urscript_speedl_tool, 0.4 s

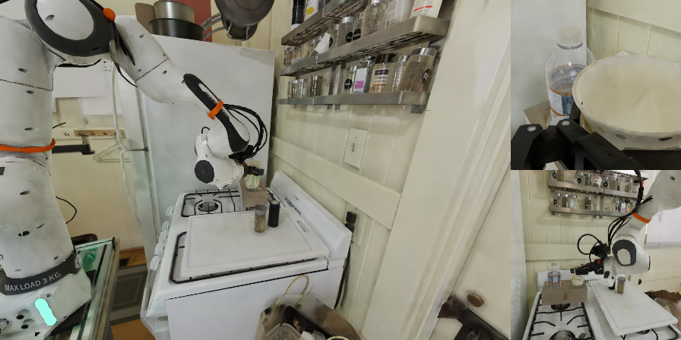R 1 279 844, 42 25 87, 90 0 -43, 79. Camera 470, 1 32 95, 100 -5 0

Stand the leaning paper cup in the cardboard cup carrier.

speedl(in_tool([-0.056, 0.003, 0.017, 0.00, -0.01, 0.01]), a=5)
rq_move(20)
